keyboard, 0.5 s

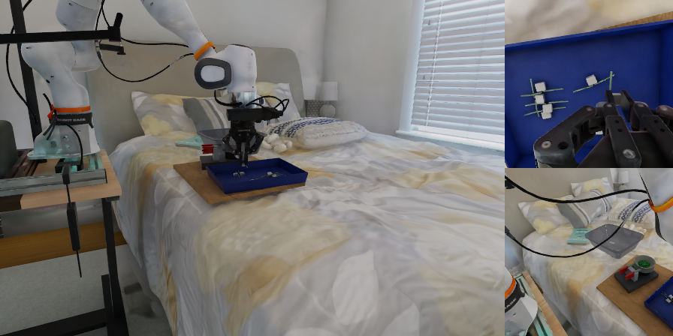R -29 245 1011, 1 100 1, -98 1 -22, 15. Camera 344, 0 25 97, 100 0 0

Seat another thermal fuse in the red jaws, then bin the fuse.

> a61 r4 w41 x15
